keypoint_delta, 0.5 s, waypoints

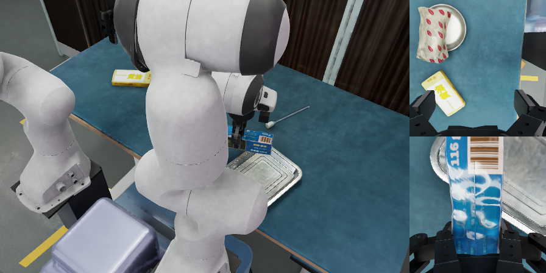R 103 818 718, 0 100 0, -26 0 -97, 38. L -231 605 936, -1 100 -1, -58 -1 -82, 85. Camera 909, 0 75 66, 100 0 0

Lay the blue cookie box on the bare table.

R428507599480501461522500535
